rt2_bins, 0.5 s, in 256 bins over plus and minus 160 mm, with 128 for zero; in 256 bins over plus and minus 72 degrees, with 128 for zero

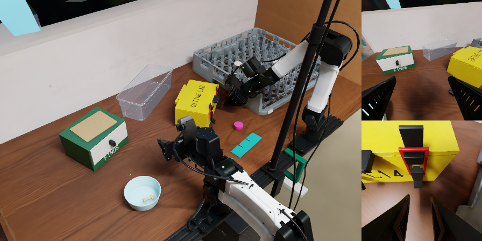R 348 -141 53, 58 35 -74, 52 -85 0, 36. L 242 245 159, 99 -1 -16, -2 -100 -6, 96. Camera -356 698 881, 58 -48 -66, -63 -77 0

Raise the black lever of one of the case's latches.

0 128 128 128 128 128 128 162 128 128 128 128 128 128 1
